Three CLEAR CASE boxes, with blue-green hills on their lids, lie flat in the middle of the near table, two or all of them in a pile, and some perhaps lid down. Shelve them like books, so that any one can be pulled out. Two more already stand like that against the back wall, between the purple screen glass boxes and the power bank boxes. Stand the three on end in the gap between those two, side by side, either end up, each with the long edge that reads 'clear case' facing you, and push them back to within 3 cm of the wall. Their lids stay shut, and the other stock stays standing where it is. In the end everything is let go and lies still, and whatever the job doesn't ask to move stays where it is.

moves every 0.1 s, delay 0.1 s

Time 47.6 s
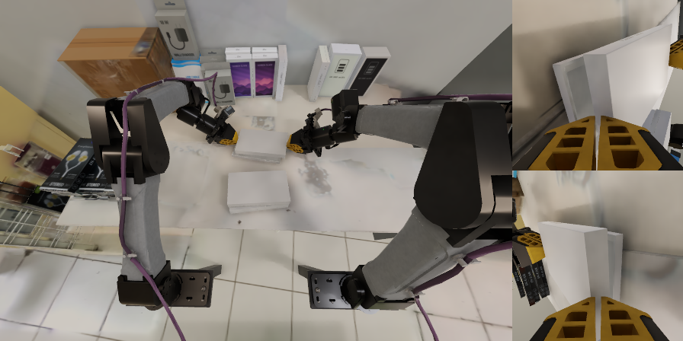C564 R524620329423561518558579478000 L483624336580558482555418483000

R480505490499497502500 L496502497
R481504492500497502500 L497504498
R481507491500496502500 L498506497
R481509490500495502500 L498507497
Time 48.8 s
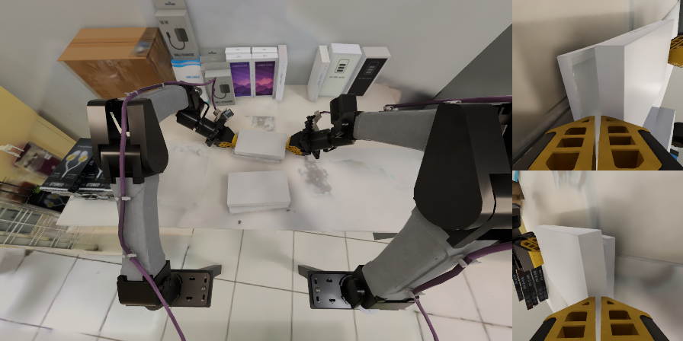C564 R524622329423560521557580479000 L482626335581556482554417484000

R486512488496496500500 L494506502
R486512488496497500500 L494506502
R486512488496496501500 L494506502
R486512488496496500500 L494506502
R486512488496496500500 L494506502
R486512488496496500500 L495506502
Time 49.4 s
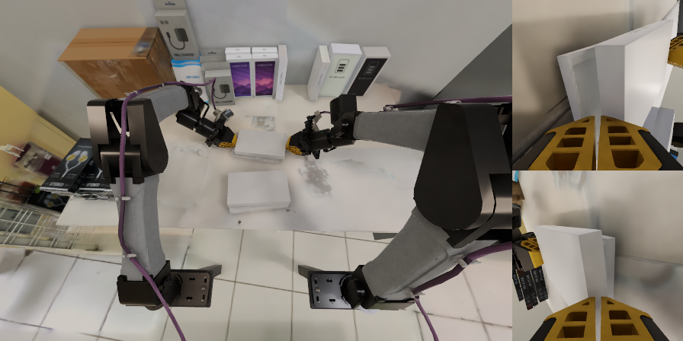C564 R524622330423560521557580479000 L482626335581556482554417484000

R486512488496496500500 L495506502
R486512488496496500500 L495506501
R486512488496496500500 L495505502
R486512488496496500500 L495505501
R486512487495496501500 L495505501
R486512487495497501500 L496505501
R486512487495496500500 L496505501
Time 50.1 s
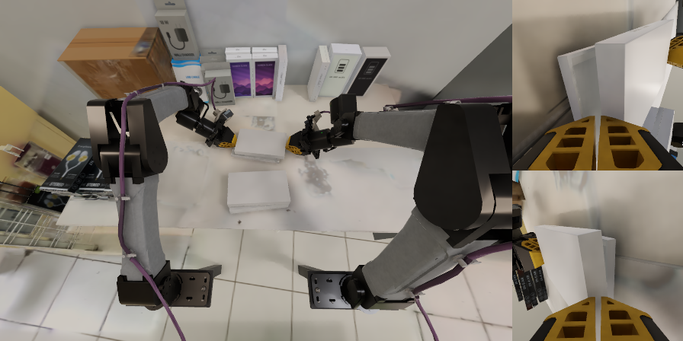C564 R524622330423560522557580480000 L482626335581555482553417484000

R486513487495496500500 L496505501
R486513486495496500500 L496505501
R486513486495496500500 L496505501
R486513486494496500500 L496505501
R487513486494496501500 L496505501
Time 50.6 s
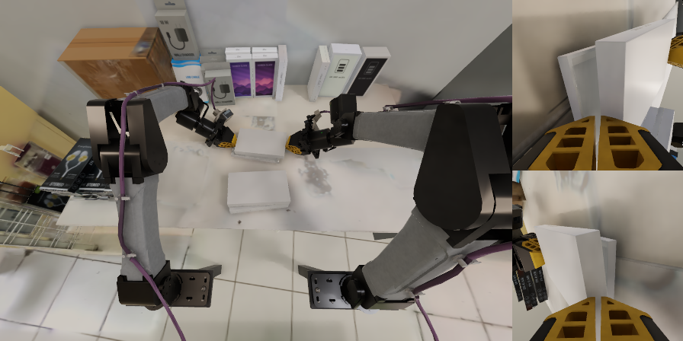C564 R524622330423560522557580481000 L482626335581555483553417484000

R487513485494497501500 L496505501
R487513485494497500500 L496505501
R500500500500500500500 L500500500500500500500
hold
hold
